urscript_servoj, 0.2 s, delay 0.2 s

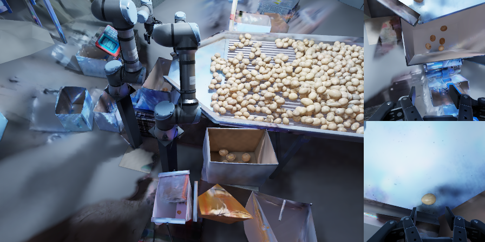R joints -40 -126 -82 -62 90 134, 554 195 65, 0 0 -100, -100 -9 0, 58. L joints -54 -91 -120 -59 90 104, 438 406 130, 0 0 -100, -93 -38 0, 67. Camera -490 -894 1203, 41 43 -80, 72 -70 0
servoj([-0.7065, -2.2004, -1.4247, -1.0861, 1.5701, 2.3418]) # right
rq_move(87) # right
servoj([-0.9385, -1.5906, -2.0874, -1.0354, 1.5741, 1.8103]) # left
rq_move(61) # left

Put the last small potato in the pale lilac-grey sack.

servoj([-0.7056, -2.2527, -1.4612, -0.9986, 1.5701, 2.3428]) # right
rq_move(62) # left
